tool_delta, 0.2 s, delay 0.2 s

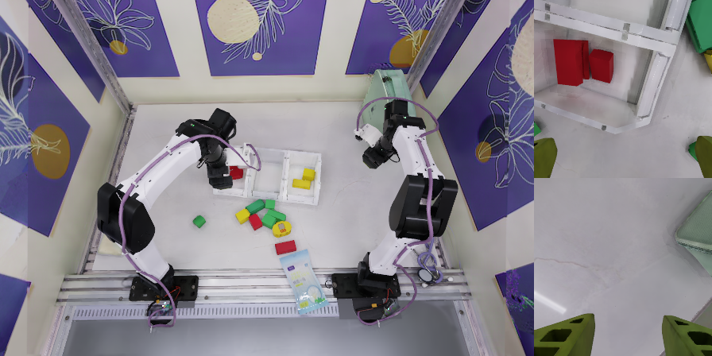R 353 810 550, 4 96 29, 74 -23 64, 41. L -138 777 486, 11 97 23, 13 22 -97, 86. Camera 946, -1 86 50, 100 1 0

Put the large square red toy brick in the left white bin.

R500500500500500500499 L563602505486493578501
